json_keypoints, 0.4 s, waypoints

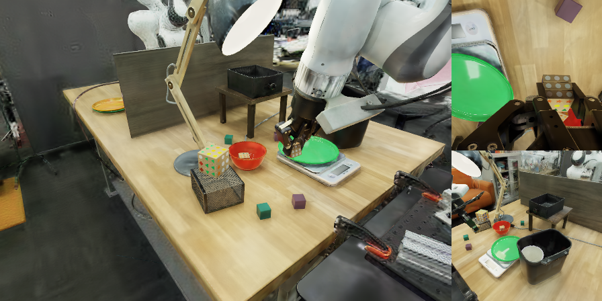R 370 107 127, 29 -10 -95, 16 98 -6, 30. Camera 29 567 434, 69 -53 -49, -61 -79 -2
{"arm": {"points": [334.3, 119.5, 241.3, 365.5, 82.5, 128.8, 373.6, 131.4, 125.9]}}

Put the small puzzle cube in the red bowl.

{"arm": {"points": [390.1, 74.9, 221.9, 425.1, 67.6, 106.9, 420.5, 87.2, 106.0]}}
